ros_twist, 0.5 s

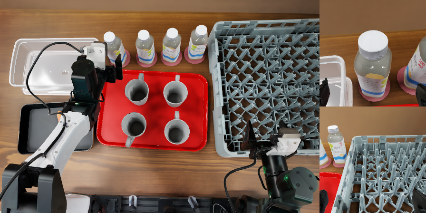R 252 -275 233, 96 1 -27, 1 -100 -1, 88. L 484 203 174, 89 -9 -45, -10 -100 -1, 89. Camera 145 5 880, 23 2 -97, 2 -100 -2

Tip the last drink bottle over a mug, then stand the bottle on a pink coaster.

right_twist: {linear: {x: 0.000, y: 0.000, z: 0.000}, angular: {x: 0.00, y: 0.00, z: 0.00}}
right_gripper: {position: 0.088}
left_twist: {linear: {x: -0.265, y: 0.080, z: 0.063}, angular: {x: -0.02, y: -0.20, z: 0.12}}
left_gripper: {position: 0.090}
